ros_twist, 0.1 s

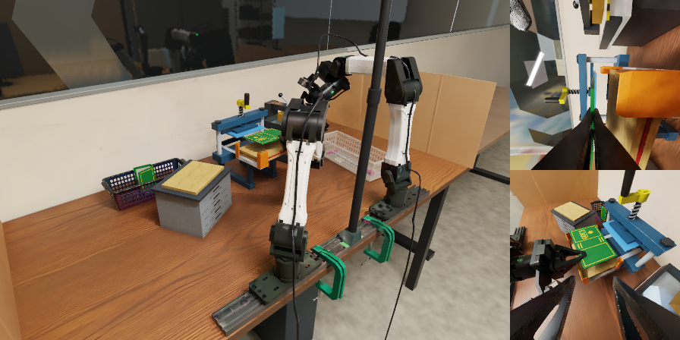R 376 -164 280, 30 78 -55, 93 -36 -1, 50. L 375 -68 204, 100 -7 -4, -4 -1 -100, 3. Camera -414 679 646, 69 -55 -47, -62 -78 -1

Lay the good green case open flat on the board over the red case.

right_twist: {linear: {x: 0.000, y: 0.000, z: 0.000}, angular: {x: 0.00, y: 0.00, z: 0.00}}
right_gripper: {position: 0.050}
left_twist: {linear: {x: 0.006, y: 0.005, z: -0.045}, angular: {x: 0.05, y: 0.12, z: 0.05}}
left_gripper: {position: 0.000}
